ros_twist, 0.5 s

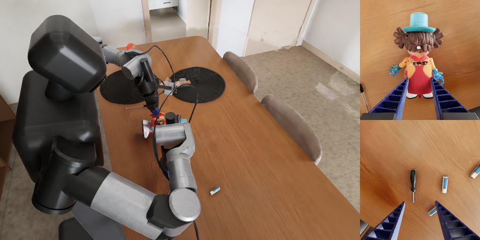R 299 -122 91, 5 6 -100, 74 -67 0, 61. L 331 219 139, 24 -15 -96, -30 -95 8, 45. Camera 147 -581 931, 24 65 -72, 93 -36 -1

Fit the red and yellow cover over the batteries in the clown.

right_twist: {linear: {x: -0.020, y: 0.007, z: -0.037}, angular: {x: 0.00, y: 0.00, z: 0.00}}
right_gripper: {position: 0.062}
left_twist: {linear: {x: -0.003, y: 0.001, z: -0.016}, angular: {x: 0.09, y: -0.01, z: -0.03}}
left_gripper: {position: 0.035}
